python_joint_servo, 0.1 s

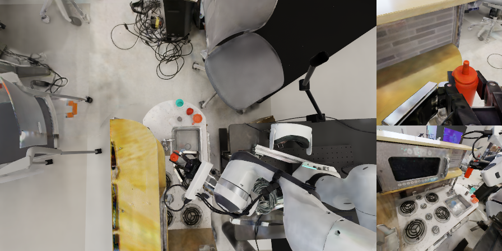R joints 12 17 -19 -132 -149 146 -13, 625 -128 340, 81 -42 -41, -46 -89 1, 31. Camera 565 -215 1078, 0 -6 -100, -100 0 0
arm.servo_j([0.201, 0.303, -0.329, -2.305, -2.603, 2.550, -0.219])
arm.gripper.move(0.031)

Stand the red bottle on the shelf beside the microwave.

arm.servo_j([0.192, 0.430, -0.310, -2.089, -2.580, 2.641, -0.231])
arm.gripper.move(0.000)
